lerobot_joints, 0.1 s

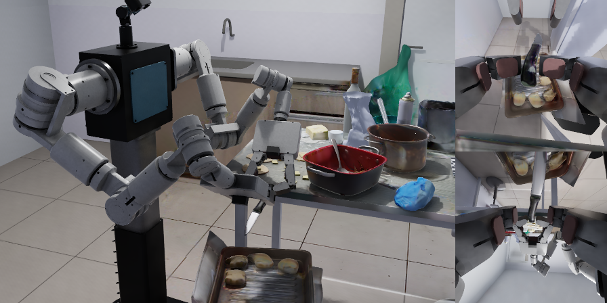R joints 149 -94 93 74 62 -115 -57, 523 -105 78, -5 84 -54, -100 -7 -1, 79. L joints -116 -107 111 -113 -34 107 34, 520 -10 39, 14 -73 -66, -99 -16 -4, 5. Torso joints 351. Base. Head 20 57. Camera 1039 -1394 734, -40 85 -34, 90 43 0
{"right_j1.pos": 148.9, "right_j2.pos": -93.7, "right_j3.pos": 92.9, "right_j4.pos": 74.2, "right_j5.pos": 61.6, "right_j6.pos": -115.4, "right_j7.pos": -56.8, "right_grip.pos": 78, "left_j1.pos": -116.2, "left_j2.pos": -107.2, "left_j3.pos": 111.3, "left_j4.pos": -112.6, "left_j5.pos": -34.1, "left_j6.pos": 107.5, "left_j7.pos": 34.0, "left_grip.pos": 5, "t1.pos": 350.9, "forward.pos": 0.0, "left.pos": 0.0, "turn_left.pos": 0.0, "pan.pos": 20.1, "tilt.pos": 57.2}

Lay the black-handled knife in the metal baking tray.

{"right_j1.pos": 148.6, "right_j2.pos": -93.7, "right_j3.pos": 92.8, "right_j4.pos": 74.2, "right_j5.pos": 61.6, "right_j6.pos": -114.8, "right_j7.pos": -56.9, "right_grip.pos": 68, "left_j1.pos": -116.2, "left_j2.pos": -107.2, "left_j3.pos": 111.3, "left_j4.pos": -112.6, "left_j5.pos": -34.1, "left_j6.pos": 107.5, "left_j7.pos": 34.0, "left_grip.pos": 0, "t1.pos": 350.9, "forward.pos": 0.0, "left.pos": 0.0, "turn_left.pos": 0.0, "pan.pos": 20.0, "tilt.pos": 57.1}
